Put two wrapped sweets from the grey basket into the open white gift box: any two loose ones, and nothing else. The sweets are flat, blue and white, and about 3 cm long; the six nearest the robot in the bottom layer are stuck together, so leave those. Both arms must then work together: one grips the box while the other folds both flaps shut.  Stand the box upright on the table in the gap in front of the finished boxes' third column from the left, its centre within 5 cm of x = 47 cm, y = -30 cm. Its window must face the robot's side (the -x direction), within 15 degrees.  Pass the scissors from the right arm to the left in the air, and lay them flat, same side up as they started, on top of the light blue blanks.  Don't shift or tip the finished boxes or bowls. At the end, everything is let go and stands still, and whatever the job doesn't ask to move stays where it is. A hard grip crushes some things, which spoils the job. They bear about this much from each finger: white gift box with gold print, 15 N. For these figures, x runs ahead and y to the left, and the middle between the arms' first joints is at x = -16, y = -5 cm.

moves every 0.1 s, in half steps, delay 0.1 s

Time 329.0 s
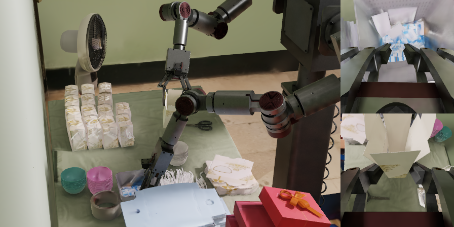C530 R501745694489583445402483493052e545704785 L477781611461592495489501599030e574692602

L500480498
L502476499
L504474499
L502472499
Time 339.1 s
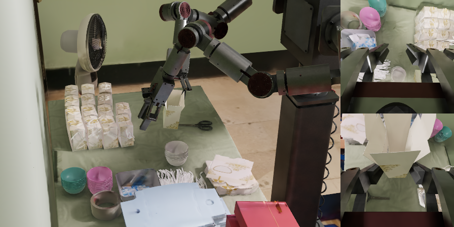C530 R501745694489583445402483493052e545704785 L475737647458590512484480597041e567686622

L504586402482490496500e517544506
L513580411483492494500e517538506
L518572424483494494500e515534506
L519558439487496495500e514528503
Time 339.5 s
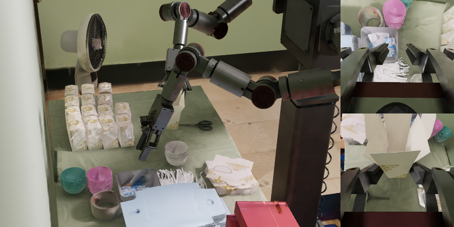C530 R501745694489583445402483493052e545704785 L476753627460592497478493597041e570694623

L519544455491498496500e512520503
L512526474495498497500e506512501
L506512491e501502502
hold
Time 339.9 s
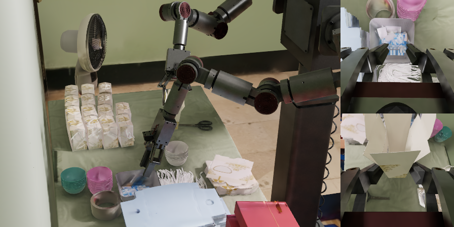C530 R501745694489583445402483493052e545704785 L479761619463592491476500597041e573698623

hold
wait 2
L497506503500500500496
L497512503
L497518505500500502490
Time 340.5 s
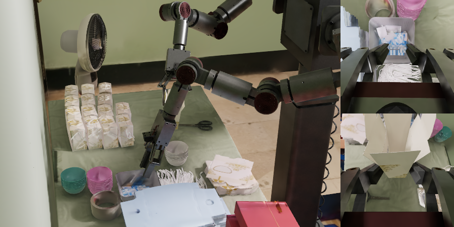C530 R501745694489583445402483493052e545704785 L479762619463593491477500597040e573698624

L495524505500500502492
L496530507500500502489
L494528507500498502492
L496528507500500502489
